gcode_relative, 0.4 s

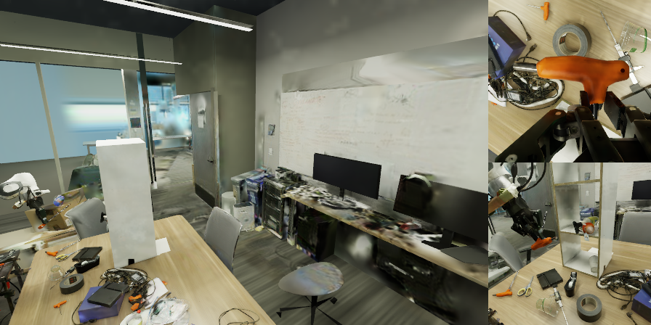R 431 19 423, 24 -35 -90, -36 83 -42, 19. Camera 850 -1805 1152, 50 83 -24, 86 -51 0

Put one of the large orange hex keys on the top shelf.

G91 G1 X48.9 Y-2.0 Z111.3 A14.3 B-5.3 C-7.1 S0.4
